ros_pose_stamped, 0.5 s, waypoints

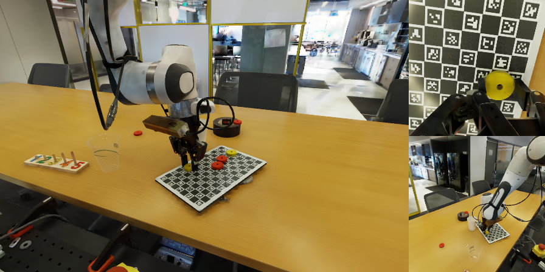R 491 -111 22, -4 -7 -100, 29 95 -8, 36. Camera -3 -370 399, 83 35 -44, 38 -92 -1
pose: {position: {x: 0.4909, y: -0.1111, z: 0.0225}, orientation: {x: -0.147, y: -0.988, z: 0.040, w: 0.012}}
gripper: {position: 0.0358}

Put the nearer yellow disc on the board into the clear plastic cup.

pose: {position: {x: 0.4832, y: -0.0927, z: 0.1125}, orientation: {x: -0.150, y: -0.988, z: 0.034, w: 0.012}}
gripper: {position: 0.0000}
